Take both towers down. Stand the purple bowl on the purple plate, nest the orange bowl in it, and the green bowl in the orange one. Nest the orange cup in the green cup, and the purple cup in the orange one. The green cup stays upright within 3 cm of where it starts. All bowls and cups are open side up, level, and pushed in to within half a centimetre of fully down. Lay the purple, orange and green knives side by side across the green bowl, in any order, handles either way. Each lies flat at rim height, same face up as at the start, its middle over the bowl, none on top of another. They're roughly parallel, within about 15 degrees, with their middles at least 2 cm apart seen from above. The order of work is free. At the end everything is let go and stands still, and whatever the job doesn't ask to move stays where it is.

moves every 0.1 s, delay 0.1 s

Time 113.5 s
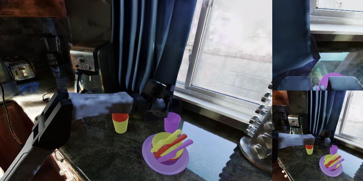C529 R540600379565547560572489432003

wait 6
R499486500501500498497
R499472500502500497497
R498455499503500496497
R497438498504500495497
R488425498505498494497
R477420497505497494497
R463429494503494496497
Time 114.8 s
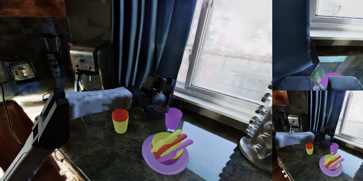C529 R539591379565545561572489432003

R454433495502493496497
R450441495502492497497
R447450497501491498497
R446459500500490499497
R446463500500490500497
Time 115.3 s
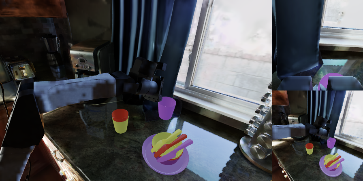C529 R525575376561543567577488437003

R446463498500490499497
R446461497500490499497
R446459496500490498497
R444463496501490498497
R441471495501489498497
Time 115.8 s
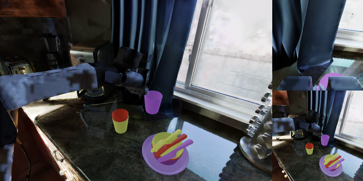C529 R511568376554544572583489445003

R441478494501489499497
R443482495501489499497
R447484496501490498497
R452485496501491498497
R458484497502493497497
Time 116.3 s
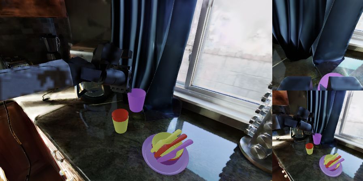C529 R491566375544546577589489456003

R471482497502495497497
R476486498502496497497
R480488498502496498497
R480491498502496498497
R481488500502496498497
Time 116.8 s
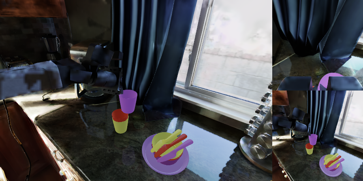C529 R484569374540548578591490460003

R482485500503496497497
R482483501503496496497
R482484500503496496497
R483484501503496496497
R486482500504497496497
